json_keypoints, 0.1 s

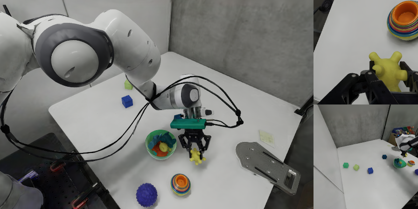R 576 -287 113, -34 -52 -78, -33 85 -42, 43. Camera 195 -399 750, 53 49 -69, 69 -72 2
{"arm": {"points": [617.7, -224.2, 207.0, 586.9, -313.1, 126.2, 566.0, -260.0, 100.0]}}

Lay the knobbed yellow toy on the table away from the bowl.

{"arm": {"points": [631.2, -242.3, 176.9, 599.0, -317.4, 88.2, 591.4, -298.0, 77.6]}}
